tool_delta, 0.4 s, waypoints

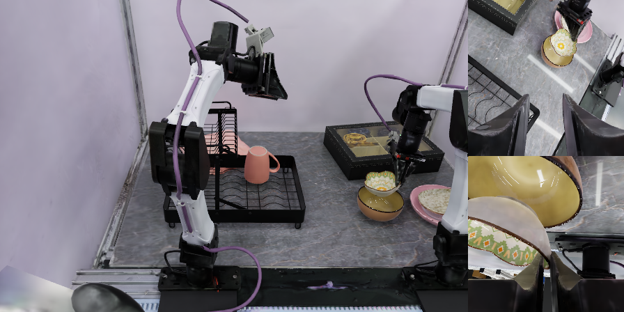R 472 660 874, -19 96 -23, 97 14 -21, 6. L 113 401 894, 85 34 40, 51 -40 -76, 30. Camera 790, 0 55 83, 100 0 0

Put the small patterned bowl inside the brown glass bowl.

R503503519500502502494 L500500500500500500499
